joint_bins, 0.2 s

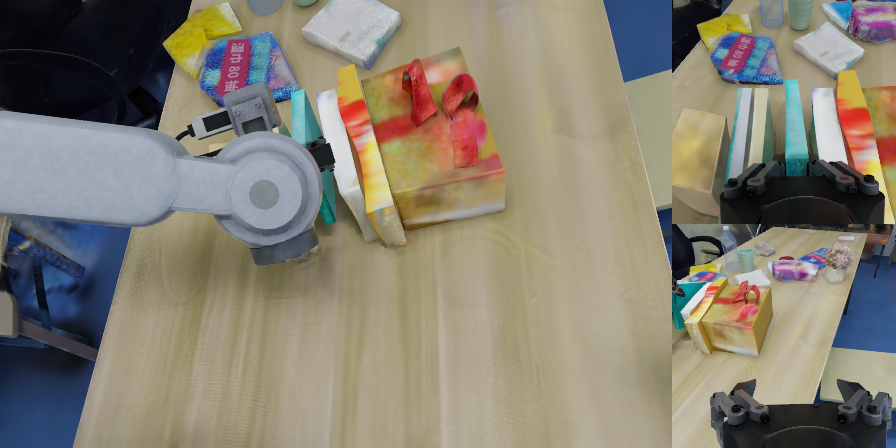R joints -131 50 110 122 52 -36 -55, 298 -451 260, 75 30 -58, 37 -93 -1, 90. L joints 140 78 -93 -102 -150 -25 -78, 545 6 147, 65 17 -74, 25 -97 0, 18. Camera 133 -212 710, 46 26 -85, 6 -96 -26

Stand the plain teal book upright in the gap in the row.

128 128 128 128 128 128 128 255 128 129 128 127 128 127 127 0
